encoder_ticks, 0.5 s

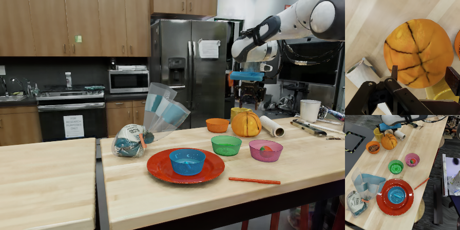R joints -16 16 -9 -95 1 114 47, 597 -268 135, 2 -4 -100, 95 31 1, 70. Camera -63 645 373, 79 -57 -24, -59 -81 -1
1868,2227,1947,968,2058,3342,2588,70

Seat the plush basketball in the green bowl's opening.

1859,2270,1946,1016,2078,3314,2598,70
